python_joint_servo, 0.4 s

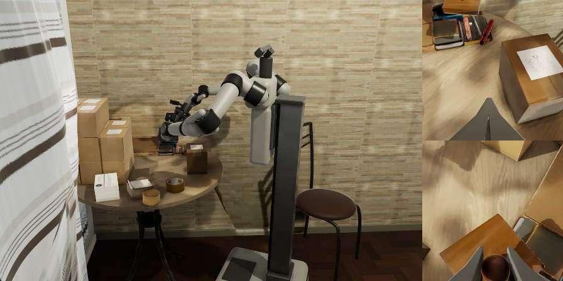R joints -32 53 -29 -94 27 28 -46, 602 -216 208, 38 57 -72, 83 -56 0, 20. L joints -30 60 -46 -110 36 4 -44, 484 60 226, 14 -87 -47, -99 -17 1, 0. Torso joints 686. Base. Camera -341 1728 883, 33 -88 -34, -94 -35 0
right.servo_j([-0.554, 0.919, -0.514, -1.632, 0.480, 0.497, -0.809])
right.gripper.move(0.020)
left.servo_j([-0.525, 1.051, -0.803, -1.920, 0.625, 0.068, -0.763])
left.gripper.move(0.000)
torso.move(0.686)
base.move(0.000, 0.000, 0.000)

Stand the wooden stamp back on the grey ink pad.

right.servo_j([-0.566, 0.721, -0.462, -1.369, 0.361, 0.487, -0.798])
right.gripper.move(0.000)
